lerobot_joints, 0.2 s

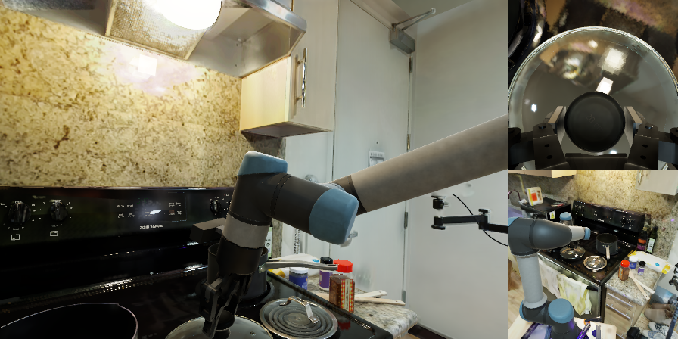R joints -155 -82 107 -129 -90 -1, 465 361 139, 23 11 -97, 42 -91 0, 51. Camera 61 598 400, 80 -59 2, -59 -80 4
{"j1.pos": -155.4, "j2.pos": -82.5, "j3.pos": 106.9, "j4.pos": -129.2, "j5.pos": -90.0, "j6.pos": -0.5, "grip.pos": 60}

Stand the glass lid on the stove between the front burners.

{"j1.pos": -155.4, "j2.pos": -82.5, "j3.pos": 106.9, "j4.pos": -129.2, "j5.pos": -90.0, "j6.pos": -0.5, "grip.pos": 20}
